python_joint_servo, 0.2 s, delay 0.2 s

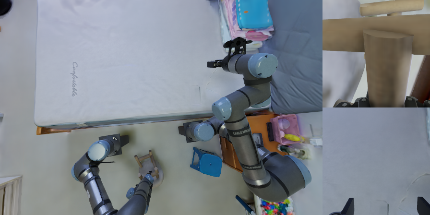R joints -73 -54 -111 -78 81 16, 375 -407 941, 48 -2 -88, -2 -100 1, 88. L joints 128 -146 -118 -21 119 119, -337 79 278, 48 -24 -84, 88 14 46, 36. Camera 95 -31 1598, 13 -6 -99, -16 -99 4
right.servo_j([-1.271, -0.938, -1.932, -1.366, 1.412, 0.278])
right.gripper.move(0.088)
left.servo_j([2.242, -2.545, -2.064, -0.368, 2.079, 2.082])
left.gripper.move(0.036)

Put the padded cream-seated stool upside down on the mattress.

left.servo_j([2.068, -2.516, -2.027, -0.562, 2.286, 1.783])
left.gripper.move(0.000)
